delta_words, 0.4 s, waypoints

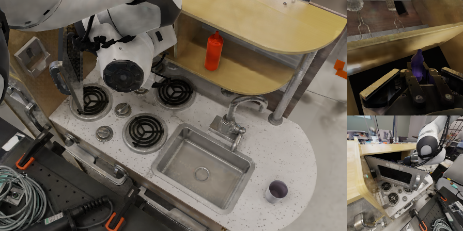R -82 624 633, -1 47 88, -92 -36 18, 25. Camera 913, 0 87 49, 100 0 0

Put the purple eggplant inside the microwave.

R right 2 down 14 away 10 tipnear 2 tipright 1 close 25
